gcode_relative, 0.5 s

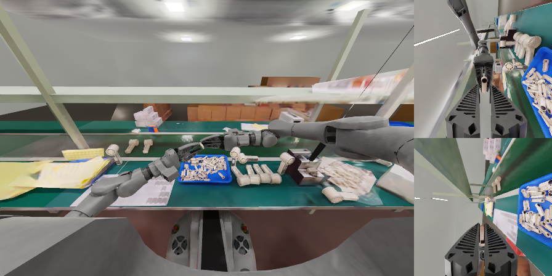R 299 45 262, 5 99 -13, 5 -13 -99, 13. L 264 74 256, 57 -81 14, 9 -11 -99, 30. Base. Camera -238 27 601, 87 0 -50, 0 -100 0

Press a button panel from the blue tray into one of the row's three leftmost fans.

T1 G91 G1 X0.0 Y0.0 Z0.0 A0.0 B0.0 C0.0 S0.0
T2 G91 G1 X5.5 Y-6.5 Z0.5 A0.1 B-1.0 C-0.8 S29.9
